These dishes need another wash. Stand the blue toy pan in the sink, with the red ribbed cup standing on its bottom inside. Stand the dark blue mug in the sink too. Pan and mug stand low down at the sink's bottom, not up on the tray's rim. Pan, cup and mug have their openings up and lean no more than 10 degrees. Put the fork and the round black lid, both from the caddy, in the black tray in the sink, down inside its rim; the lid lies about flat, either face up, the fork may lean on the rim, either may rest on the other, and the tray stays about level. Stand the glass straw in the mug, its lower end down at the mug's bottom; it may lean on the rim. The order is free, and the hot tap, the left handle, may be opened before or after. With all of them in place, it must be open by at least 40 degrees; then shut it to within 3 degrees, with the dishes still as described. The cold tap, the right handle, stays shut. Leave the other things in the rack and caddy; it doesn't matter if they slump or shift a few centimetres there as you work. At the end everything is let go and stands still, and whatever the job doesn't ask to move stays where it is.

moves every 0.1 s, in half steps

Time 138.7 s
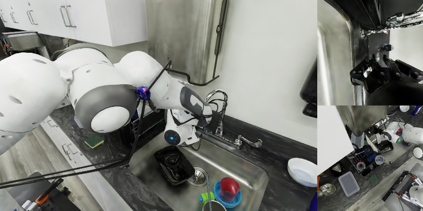C531 R549634437544533584525406524037e465533326

R504508501
R502506502
hold
hold
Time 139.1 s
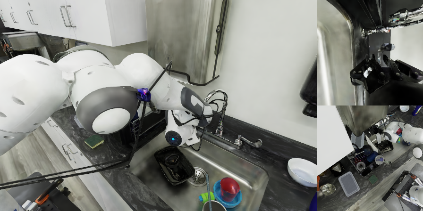C531 R550635438543533584526406523037e465534327

hold
hold
hold
hold
R498498498500498500463
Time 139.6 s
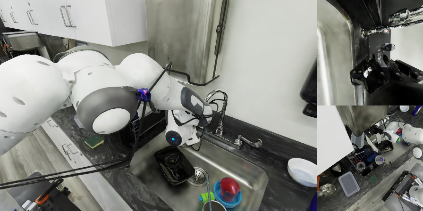C531 R550635438543533584526406523037e465535327

R498498498500498500463
R498498498500500500465
R500498498500500500476
R500498498500500500485
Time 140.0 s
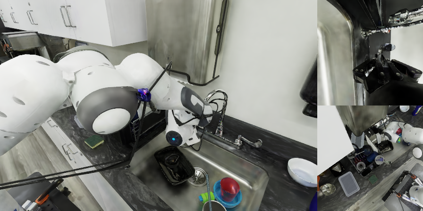C531 R549635438543533584526406524015e465535327

R500498498500500500485
R500498498500500500485
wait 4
R498498498500498500490
R498498498500496500490
R499498496500492500490
R497498495500490500490
R497498495500486500490
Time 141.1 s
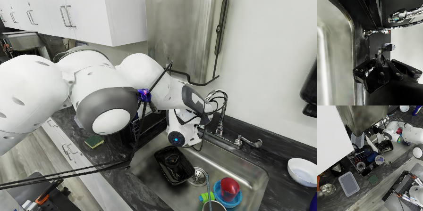C531 R549635437539534586525407525015e466535326

R495498493502482498490
R495498493502476498490
R494498491504474499490
R494498491504468499490
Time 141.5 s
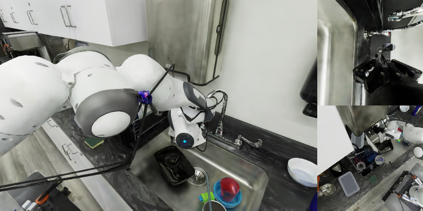C531 R548635436529535589522407529015e466535325

R492498488506466499490
R492498486506462499490
R492498486506460499490
R492498486504458499490
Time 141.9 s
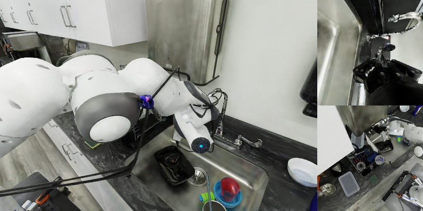C531 R547635434511535593516407533015e468536323

R494498487504456501490
R494498487504458501490
R494498489506458501490
R496498491506460501490
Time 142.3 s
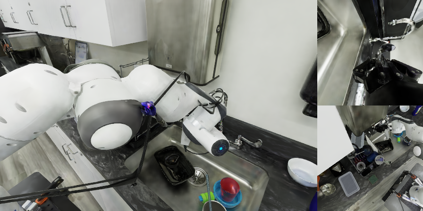C531 R546635431493535593510407536015e469541322

R495498493506462501490
R497498493506466501490
R497498495506470501490
R497498495506474501490
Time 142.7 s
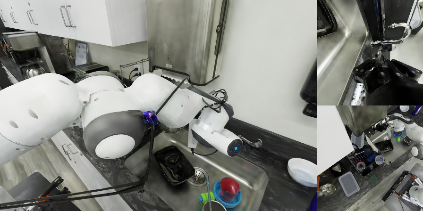C531 R546635429479535591504407537015e470547323

R496498497506478501490
R496498497506482501490
R498498500506486501490
R498498500506488501490
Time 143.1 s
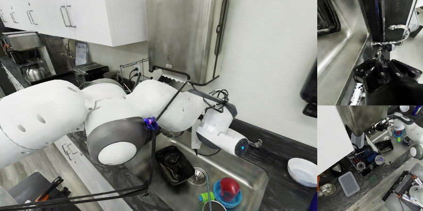C531 R546635429473535590502407537015e471551323

R498498500506490501490
R498498502506492501490
R498498502506494501490
R498498502506494501490
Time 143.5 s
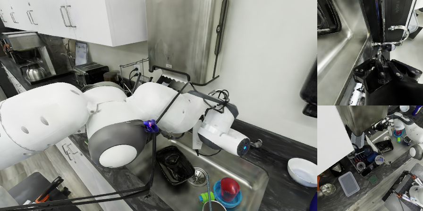C531 R546635428471535589501407536015e471554323

R498498502506496503490
R497498504
R497498504
R497500504
